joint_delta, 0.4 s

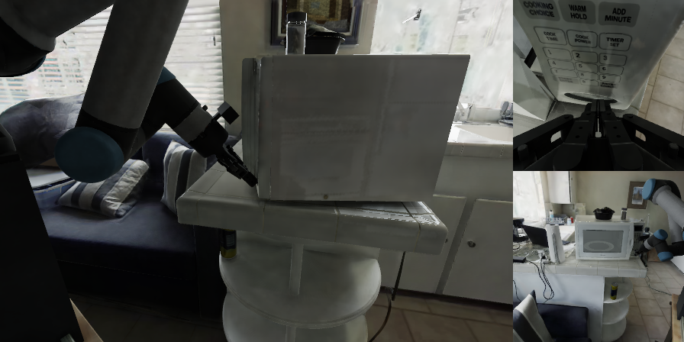R joints -224 -27 144 -249 -87 -3, 417 -196 52, 51 -42 -75, -64 -77 0, 1. Camera 2 -531 274, 74 56 -36, 61 -79 1

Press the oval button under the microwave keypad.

R499497498500501500499
